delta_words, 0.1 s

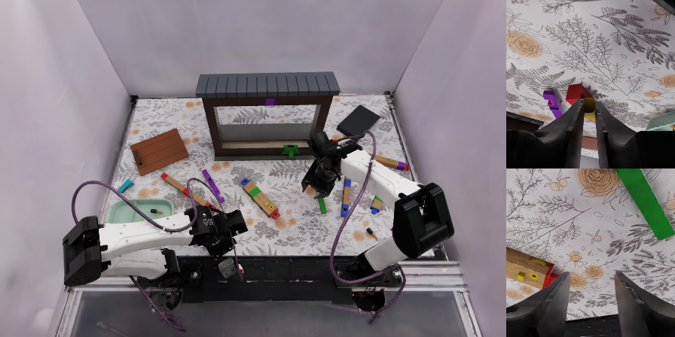R 171 859 427, -8 97 21, 84 18 -51, 39. L -138 878 302, 3 98 20, -86 13 -49, 12. Camera 949, -2 86 51, 100 2 0

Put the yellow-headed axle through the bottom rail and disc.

R open 1 L right 48 up 29 away 21 tipnear 8 ccw 18 tipright 20 close 12
